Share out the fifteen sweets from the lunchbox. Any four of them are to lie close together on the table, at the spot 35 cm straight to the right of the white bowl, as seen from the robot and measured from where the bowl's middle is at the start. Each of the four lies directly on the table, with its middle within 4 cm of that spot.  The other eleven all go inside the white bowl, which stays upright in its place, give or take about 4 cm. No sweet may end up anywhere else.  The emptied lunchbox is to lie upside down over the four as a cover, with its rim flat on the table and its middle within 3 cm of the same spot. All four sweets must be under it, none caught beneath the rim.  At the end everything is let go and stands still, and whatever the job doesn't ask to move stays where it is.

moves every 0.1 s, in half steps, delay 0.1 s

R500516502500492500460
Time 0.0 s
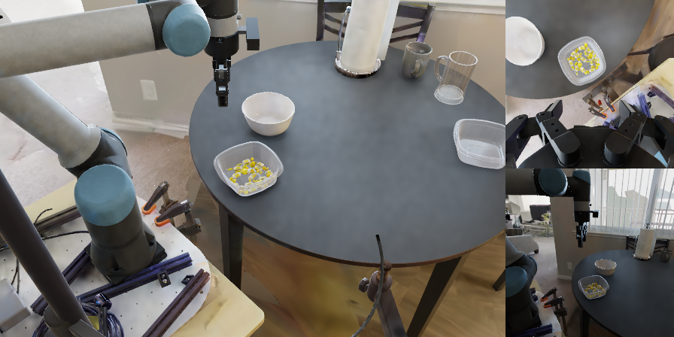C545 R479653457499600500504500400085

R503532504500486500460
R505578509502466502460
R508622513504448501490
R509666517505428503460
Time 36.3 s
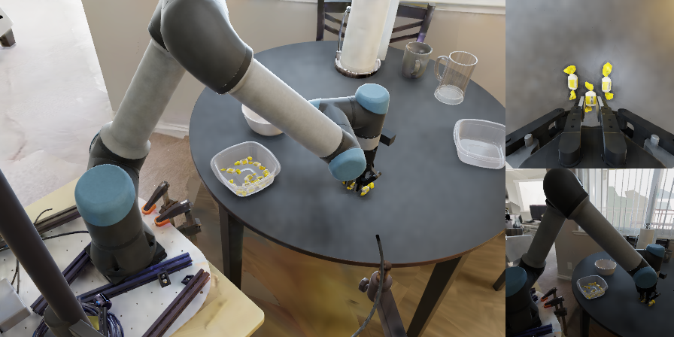C545 R565725452501600500570500429023

R494508499
R494508501
R494508501
R496506501
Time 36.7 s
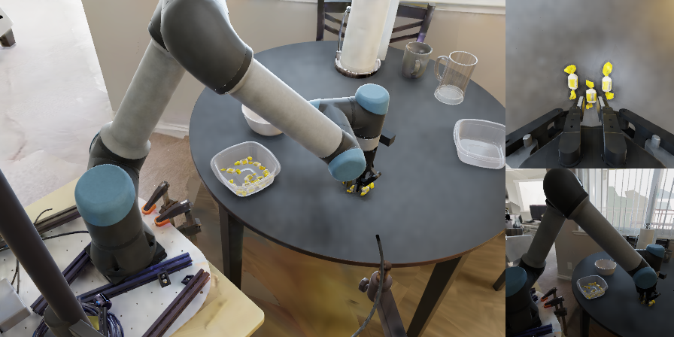C545 R564725452501600500570500429021

R498506500
hold
hold
hold
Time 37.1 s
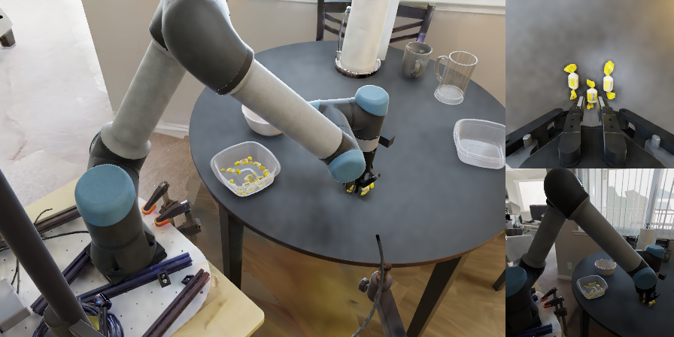C545 R564726452500600500570500429021

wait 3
R494484501
R488472504500502500500
R467436507500508500500
R445404512500512500500
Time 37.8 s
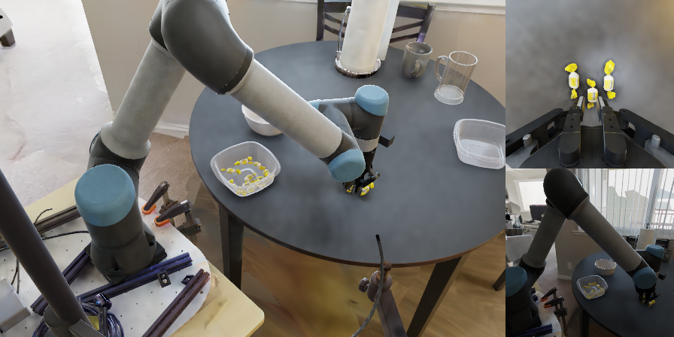C545 R563725452500600500570500428021

R404392521500528502506
R369390530501544504506
R334416538501560506506
R310442541501572508506
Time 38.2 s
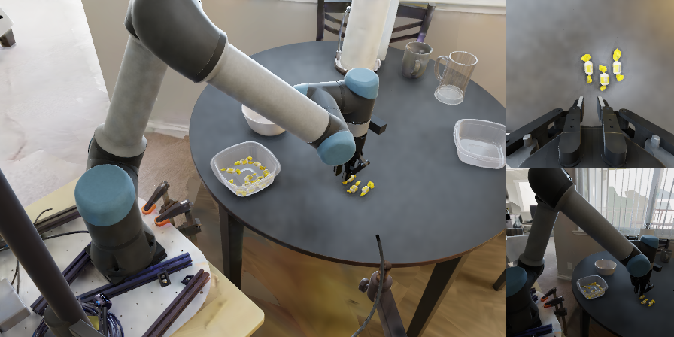C545 R554714455499600500562501422023

R296466544502578510500
R288482545500582510500
R284492545500584510500
R284496545500584510500
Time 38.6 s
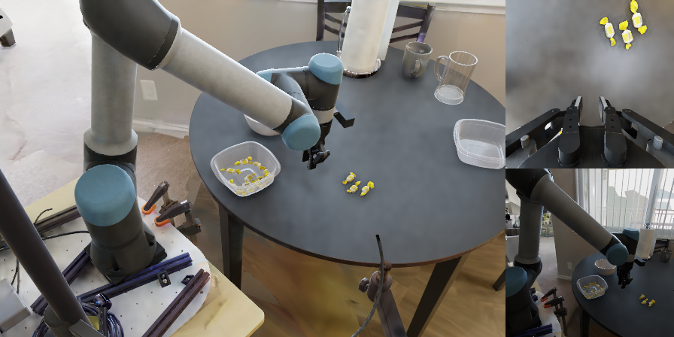C545 R530709460495600502535503406026

R282502546499584508500
R284506545501584508500
R294512544501580508500
R304514542501578508500
